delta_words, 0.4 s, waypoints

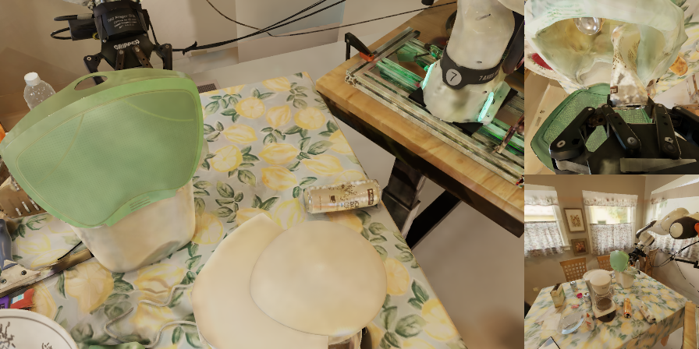R -196 517 559, 22 68 -70, 91 12 41, 53. Camera 823, 0 78 63, 100 0 0

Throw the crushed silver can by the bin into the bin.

R left 9 down 91 near 13 tipaway 6 tipright 2 close 40
